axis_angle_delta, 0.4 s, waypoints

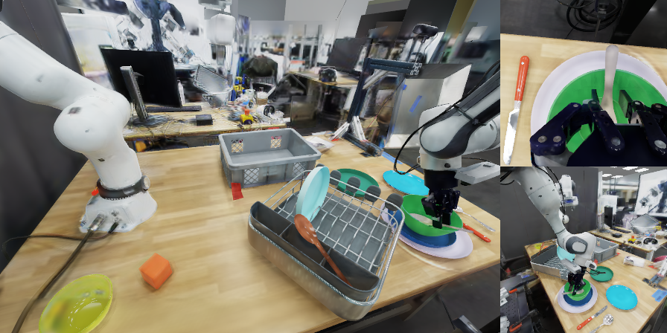R 411 -113 67, -47 -5 -88, -9 100 -1, 34. Camera 177 574 527, 80 -25 -55, -28 -96 3

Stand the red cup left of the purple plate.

position: 2.4 1.8 6.0; rotation: -0.25 -0.20 -0.95 0.5; gripper: 3.4
